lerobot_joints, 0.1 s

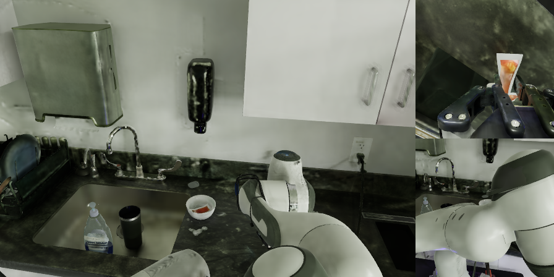R joints 43 -62 -82 -142 -67 110 -26, 338 -298 84, 5 -1 -100, -48 88 -3, 27. Camera -404 -139 835, 89 7 -45, 7 -100 0
{"j1.pos": 43.1, "j2.pos": -62.3, "j3.pos": -82.3, "j4.pos": -141.9, "j5.pos": -67.1, "j6.pos": 110.2, "j7.pos": -25.9, "grip.pos": 30}

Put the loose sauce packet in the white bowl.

{"j1.pos": 43.3, "j2.pos": -62.6, "j3.pos": -82.0, "j4.pos": -141.2, "j5.pos": -65.0, "j6.pos": 108.8, "j7.pos": -26.9, "grip.pos": 1}
